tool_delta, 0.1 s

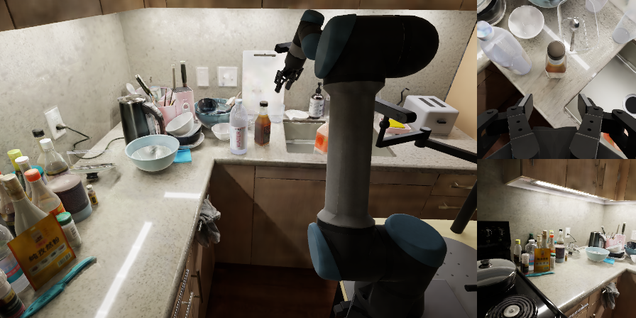R 186 346 1137, -24 93 28, 75 0 66, 56. Camera 808, 0 52 85, 100 0 0

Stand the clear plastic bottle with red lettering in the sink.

R534429513496500510501
